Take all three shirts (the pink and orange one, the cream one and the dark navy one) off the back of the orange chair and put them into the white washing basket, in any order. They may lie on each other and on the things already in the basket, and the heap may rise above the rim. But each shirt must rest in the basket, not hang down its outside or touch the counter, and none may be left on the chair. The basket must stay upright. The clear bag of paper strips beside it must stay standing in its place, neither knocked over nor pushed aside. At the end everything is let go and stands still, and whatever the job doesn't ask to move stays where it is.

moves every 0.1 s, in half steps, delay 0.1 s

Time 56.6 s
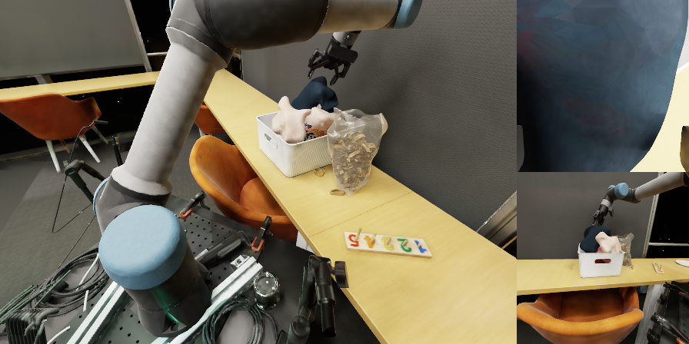C538 R560557471475590536404471504085

R515410479
R520374474
R501354451
R481346432
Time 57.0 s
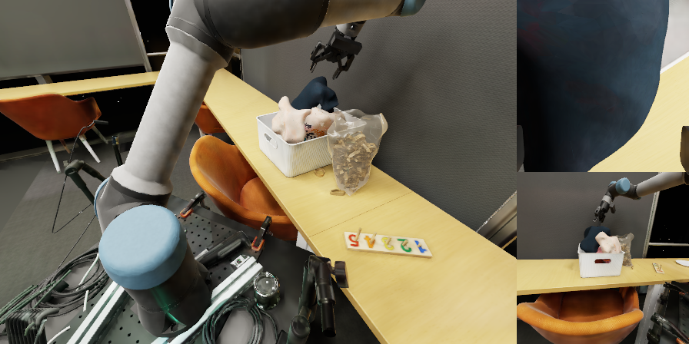C538 R562547469475590536404471504085

R477380439
R478416454
R486450472
R493472484
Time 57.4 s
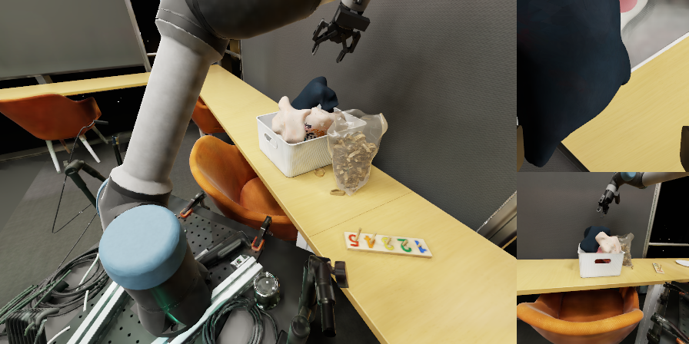C538 R559535463475590536404471504085

R498486491
R499492496
R501494496
hold
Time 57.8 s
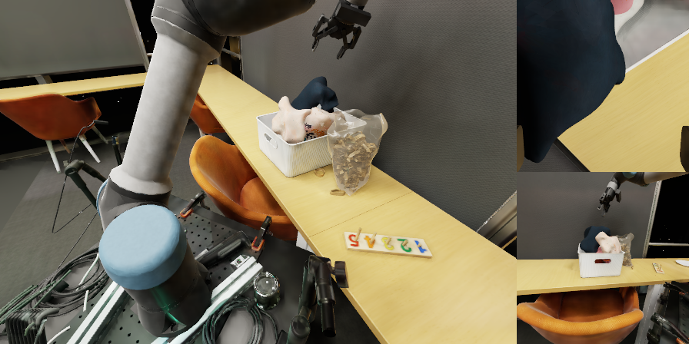C538 R559533461475590536404472504085

hold
hold
hold
hold
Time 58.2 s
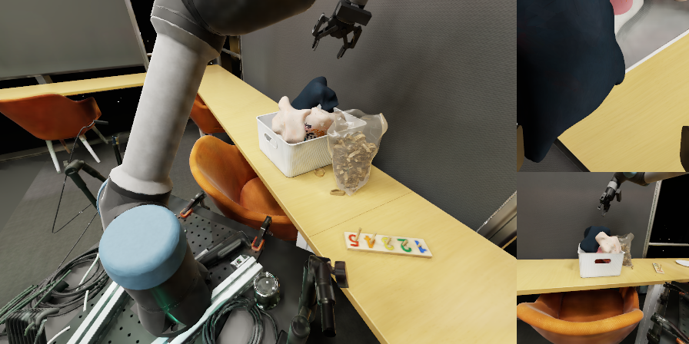C538 R559532461475590536404472504085

hold
hold
hold
hold
